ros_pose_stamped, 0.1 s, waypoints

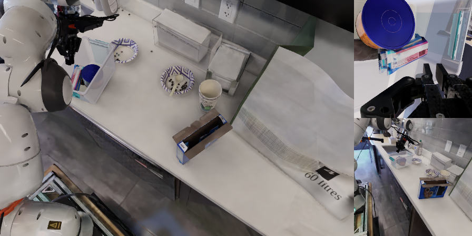R 420 437 159, -50 -21 -84, -77 -33 54, 15. Camera 201 -308 949, 35 29 -89, 66 -75 1
pose: {position: {x: 0.4196, y: 0.4368, z: 0.1588}, orientation: {x: 0.801, y: -0.528, z: -0.158, w: 0.233}}
gripper: {position: 0.0147}

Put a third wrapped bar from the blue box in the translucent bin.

pose: {position: {x: 0.4320, y: 0.4393, z: 0.1909}, orientation: {x: 0.804, y: -0.529, z: -0.152, w: 0.228}}
gripper: {position: 0.0552}
